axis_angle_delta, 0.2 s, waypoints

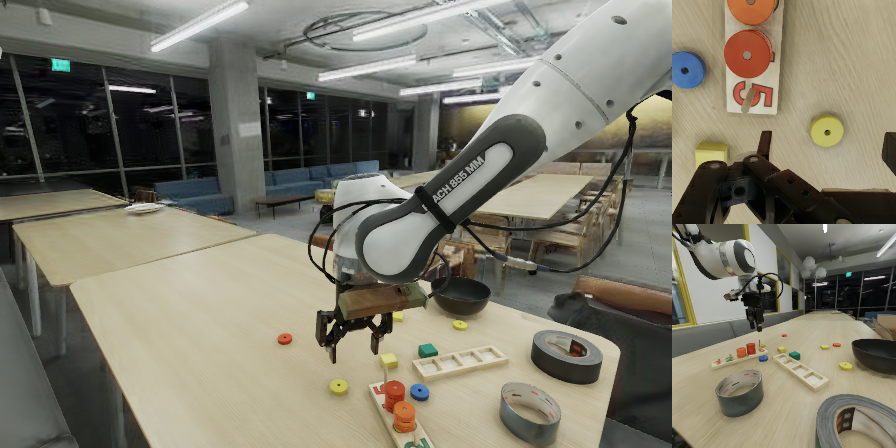R 557 154 98, 3 0 -100, 44 90 2, 78. Camera 195 557 500, 69 -68 -25, -71 -71 -2

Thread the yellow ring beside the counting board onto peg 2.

position: 2.7 0.3 -2.3; rotation: -0.11 0.53 0.84 3.5; gripper: 7.8
